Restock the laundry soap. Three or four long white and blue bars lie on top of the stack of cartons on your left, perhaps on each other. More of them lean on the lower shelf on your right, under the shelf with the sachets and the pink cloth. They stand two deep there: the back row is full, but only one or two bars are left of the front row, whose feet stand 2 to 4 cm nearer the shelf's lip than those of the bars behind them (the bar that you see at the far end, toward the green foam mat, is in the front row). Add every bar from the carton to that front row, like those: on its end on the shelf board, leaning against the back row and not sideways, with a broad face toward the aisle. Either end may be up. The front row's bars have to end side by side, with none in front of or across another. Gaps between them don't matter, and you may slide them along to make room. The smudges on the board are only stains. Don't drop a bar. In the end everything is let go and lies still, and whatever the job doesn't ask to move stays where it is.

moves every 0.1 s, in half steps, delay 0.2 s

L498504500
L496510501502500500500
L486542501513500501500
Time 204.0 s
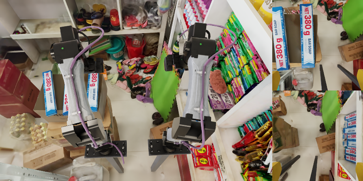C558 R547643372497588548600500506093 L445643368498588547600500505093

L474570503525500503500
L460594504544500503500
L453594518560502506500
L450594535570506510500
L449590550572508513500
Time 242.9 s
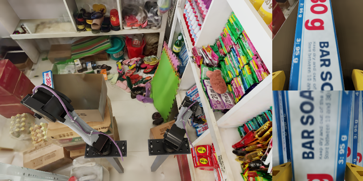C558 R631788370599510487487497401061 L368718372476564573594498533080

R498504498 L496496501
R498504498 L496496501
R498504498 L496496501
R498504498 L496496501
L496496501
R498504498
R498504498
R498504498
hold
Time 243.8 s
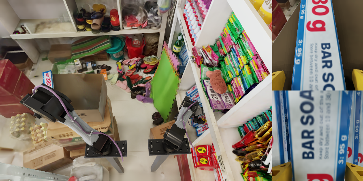C558 R631788370599510487487497401061 L368717372475563573594499533080

R498504498498500500514 L500500500500500500460
R498504498498500500513 L500500500500500500460
R498504498500500500512 L500500500500500500460
R498502500 L502500500500500500460
L502500500500500500460
L502500500500500500460
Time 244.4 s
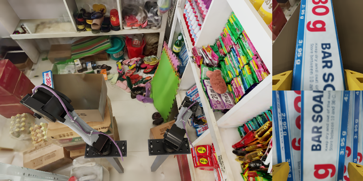C558 R631788370599509487487497401072 L368717372475563573594499533057

R496500501 L502498500
R494500501 L502496500
R478498503 L502478500
R460496502 L502460500
R429488505501498504500 L506430499498500498490
R410470509503498505500 L510400500495500497490
R397430514512494508500 L526370499489502496490
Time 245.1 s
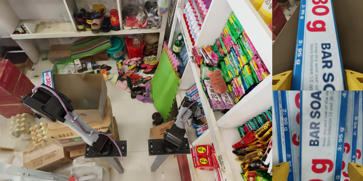C558 R626791369599512489490494401072 L368717372476564573594498533057

R397394524522490510500 L538350504488504501490
R394370533529486512520 L568354512497514507490
R390370529530484516520 L593366515505520513490
R394374531521482522511 L621396513514528516490
R399376534510480529500 L641424507515532515490
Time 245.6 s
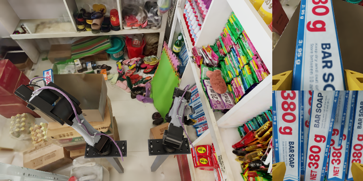C558 R602777371597524504505496400091 L376700372479572567594497533057

R412370547501476533500 L650444505517536515490
R417366554493472536500 L648444512522538516490
R421370551484470538500 L645432518528538519490
R419376542476466540500 L641424521533540520490
R415384532467464540500 L640420524535540521490
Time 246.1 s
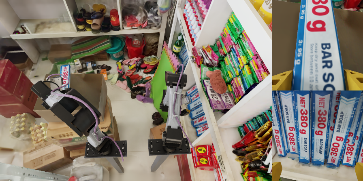C558 R584749383588541524524505403092 L403696370489571570599499517057

R413386524463462538500 L638422524535538519490
R413390512459460539500 L638428524535538519490
R416390510457458540500 L637432520534534517490
R422382506457454540500 L630446517534528515490
R422378500458450542500 L625454519532522514490
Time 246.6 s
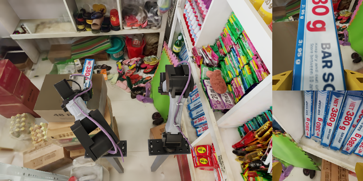C558 R569723395567564539546506411092 L433689372503563577599506492057

R422376490458446542500 L617468522532518514490
R423376484458446544500 L612474527533512511490
R424374481458444544500 L607476533535508511490
R428372476460444545500 L604472537539504510490
R431368472462446545500 L603462544542500507490
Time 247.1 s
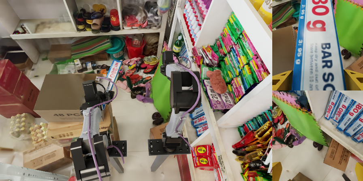C558 R555697404534583543569509429092 L462695371517563575595510470057

R428366468462446545500 L603460552546498503490
R425382467460446545500 L603460554545496501490
R425408465458446544500 L606458555546496496490
R433474453456456536500 L608452557549496492490
R439516443461466529500 L614446558550496487490
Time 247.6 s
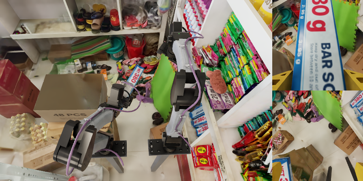C558 R543667411498592540585523452092 L487704371522564574588520456057

R451552441469478519500 L617436561550496483490
R458562456480486510500 L623426568551496479490
R471554467487492507500 L605408572552494475490
R476526483498494502500 L584400570549490471490
R483494495507494503500 L551398559543488472490
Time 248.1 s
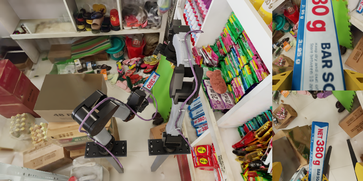C558 R536677404484597520587524457092 L508714372525562574580529448057

R487486497509496502500 L531406551537486474490
R488484492506496501500 L519414543534488476490
R488484490 L517420539530488477490
R489482488 L518422537528490478490
R489482486 L518422535528490478490
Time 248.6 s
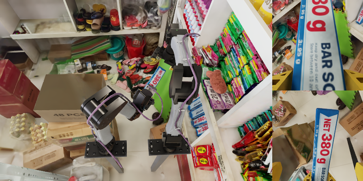C558 R536678405483596522587525458092 L512711375526556578582530451057

R491484488 L519426533528492478490
R494484491 L518434527524494481490
R497488497 L517446521519498484490
R500496498 L511458514514500487490
L508470509508500490490
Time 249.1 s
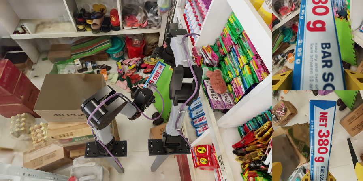C558 R534676404483596523588526459092 L514705379525548584585530457057

L505480503505500495490
L502488502
L502494500
hold
hold
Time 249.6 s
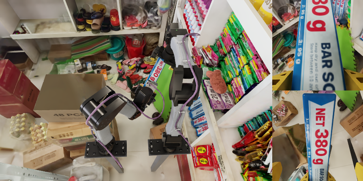C558 R534676404483596524588526460092 L515702380526544586587528459057

hold
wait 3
R498506498498500500490
R497510497498500500490
R489534494498500500493
R480554494
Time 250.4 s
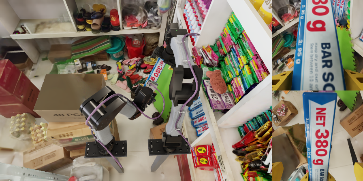C558 R534676403483596523588526460083 L515701380527544586587528459057

R471572498
R467576507509502502500
R473562518513506501500
R479548527516506501500
R487524533516508501500
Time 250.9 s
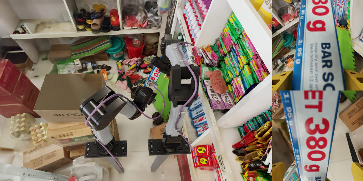C558 R529694397482597515589523461082 L515701380527544586587528459057

R492512530515506501500
R498500527512506499500
R500498520508506500500
R501498514506506499500
R500498510504506499500
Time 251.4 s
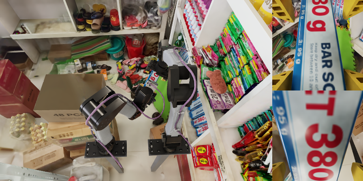C558 R527698400481596520589526461082 L515701380527544586587528459057

R500500508504506499500
R500498508504506499500
R502498508
R503496505
R505498503
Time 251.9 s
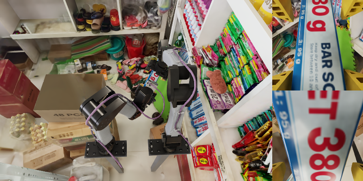C558 R527698401481596522588527460082 L515701380527544586587528459057

R504498501
hold
hold
hold
hold
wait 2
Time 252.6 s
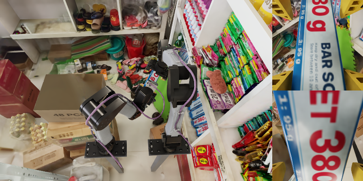C558 R527698401481596523587527460082 L515702380527544586586528459057

hold
hold
R500500500498498500460
R500500500498498500460
R500500500498500500460
R500500500500500500460
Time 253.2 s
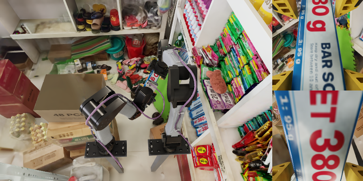C558 R527697401482596523587526459057 L515702380527544586587528459057

R498500500500498500460
R498500500498498500460
L500500500500502500537
L500500500500502500537
L500502500500502500531
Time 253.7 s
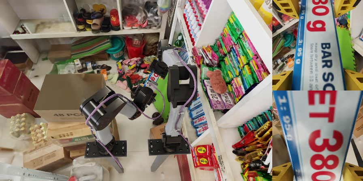C558 R527697401482596523588526459057 L515701380527544586587528459062

L490530492493502508500
R497498505 L485550485486502513500
R497498505 L486550484486502513500
R497498507 L486550484486502513500
R498500509 L488546480486502513500
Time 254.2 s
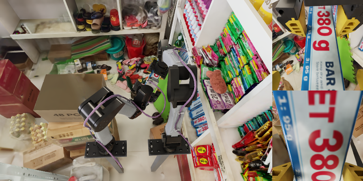C558 R527698401483596522588525460057 L517695382529536588588525460092

R498502509 L488538480488502511500
R500516518 L488508462490502508500
R502530530 L487478448493500506500
R512556549504504499490 L470446427
R520574565507508496490 L455424422
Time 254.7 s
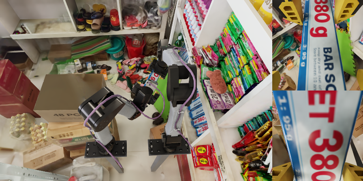C558 R527699403483596521588525460057 L515698377528543586586528458092

R540592565517518486490 L412436433497494503500
R560602563525528474490 L382458445491494508500
R583610552531540463490 L379490458486494513500
R597624541532550457490 L395508467485500515500
R606632535533554452490 L443528471483508516500
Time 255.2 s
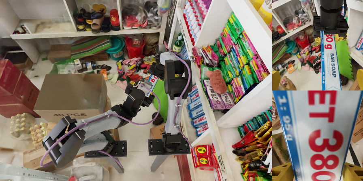C558 R531717411492596526587519456057 L501678367527534590590524463092

R610628536538558449490 L476538474483510516500
R613614542542558448490 L498536480486512511500
R613600543548558445490 L501526485490508508500
R617570543550558445490 L502516489493508504500
R624546535549558443490 L500512492495506503500
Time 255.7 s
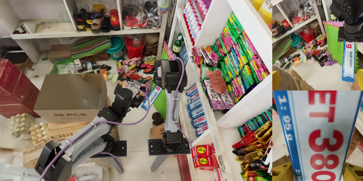C558 R546746413525591534576503435057 L493680365526541588588527461092

R629514528549560441490 L501508494497504503500
R635492531551562440490 L501506494
R640476534552562438490 L499502496
R640468534552562438490
R640468524550562436490
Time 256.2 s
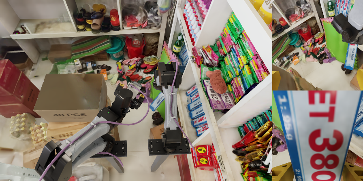C558 R563759416558573536557496418057 L493681364527543586587528459092

R637470510546562437490
R637474502539558443490
R640474497534554448490
R645474498526546460490
R647476500520538467490
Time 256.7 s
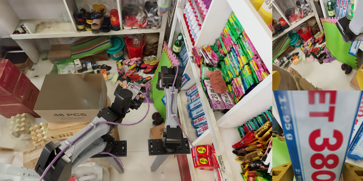C558 R583763422583548529533501406057 L493681364527543586587528459092

R639478501513530475490
R629484501510526478490
R595484496506520480490
R566484492506516482490
R536482488505512485490
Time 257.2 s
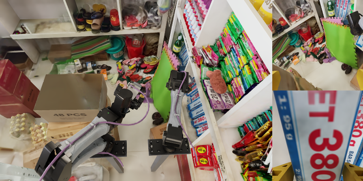C558 R607765425590540520520504402057 L493681364527543586587528459092

R523480491507512486490
R517476492510512488490
R517474492510512488490
R516474490510512488490
R516476490510512488490
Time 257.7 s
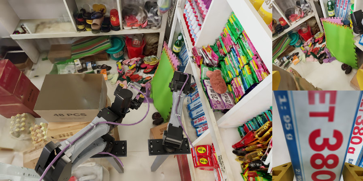C558 R610766425590540518519501402057 L493681364527543586587528459092

R514476491510512488490
R512478491510510488490
R509482494508508490490
R507488494505506493490
R503496493
R501502494
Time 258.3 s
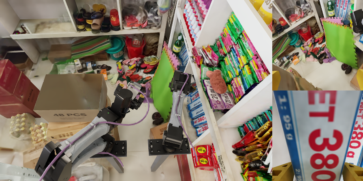C558 R611763425593534516515505401057 L493681364527543586587528459092

R499506496
R499506496
R499508496
R499508496
R499508496
R499506496
R499506496
R500506498
R500506498
R502506498
R504506499
R515516501
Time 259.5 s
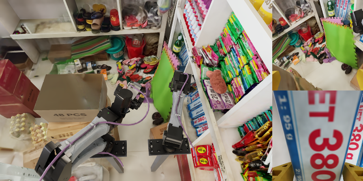C558 R611762424593533515514505401057 L493681364527543586587528459092

R529524502
R546532507
R559530516
R565522525507496503490
R564518531509496502490
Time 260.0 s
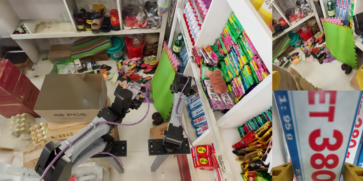C558 R616770421593534512513501401057 L493681364527543586587528459092

R554514534507494503490
R546514533505494503490
R534514527501492504490
R528512525501492504490
R525508521501492504490
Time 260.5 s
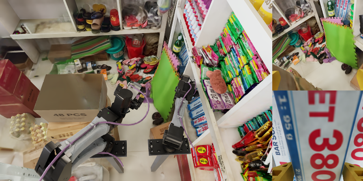C558 R627776423593534513512504401057 L493681364527543586587528459092

R525504521503494503490
R519500523503494503490
R512502518501494504490
R505502515501494504490
R503502516501494506490
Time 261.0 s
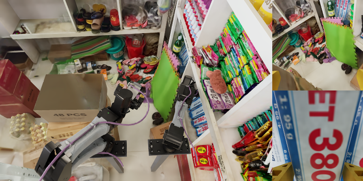C558 R631778424593534513512504401057 L493681364527543586587528459092

R503500514501494506490
R503502514501494506490
R501502514501494506490
R501502512501494504490
R498500511
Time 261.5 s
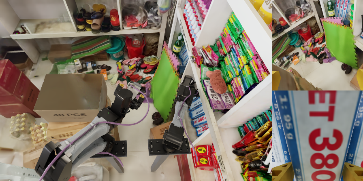C558 R632778424593535514513503401057 L493681364527543586587528459092

R496500509
R497500507
R497500507
R497498505
R497498503
